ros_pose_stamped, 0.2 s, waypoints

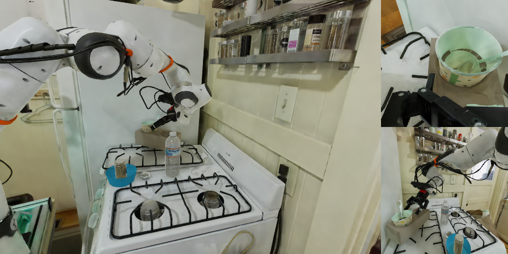R 552 392 177, -50 62 -60, 77 63 1, 87. Camera 254 -528 482, 46 84 -30, 88 -46 5
pose: {position: {x: 0.5522, y: 0.3924, z: 0.1775}, orientation: {x: -0.381, y: -0.811, z: -0.196, w: 0.399}}
gripper: {position: 0.0872}

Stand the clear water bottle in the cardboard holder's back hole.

pose: {position: {x: 0.5623, y: 0.3468, z: 0.2221}, orientation: {x: -0.354, y: -0.868, z: -0.152, w: 0.314}}
